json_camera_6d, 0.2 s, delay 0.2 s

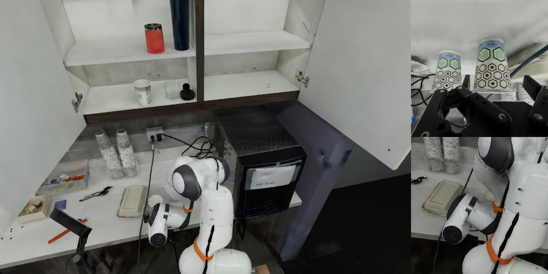R -281 428 1321, -21 -6 98, -97 15 -20, 88. Camera 1235, 0 -80 -60
{"arm": {"position": [-0.281, 0.428, 1.321], "rotation": [0.133, 0.987, 0.085, -0.968, 0.148, -0.204], "gripper": 0.088}}

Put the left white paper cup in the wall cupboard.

{"arm": {"position": [-0.290, 0.431, 1.361], "rotation": [0.138, 0.988, 0.070, -0.968, 0.149, -0.201], "gripper": 0.088}}
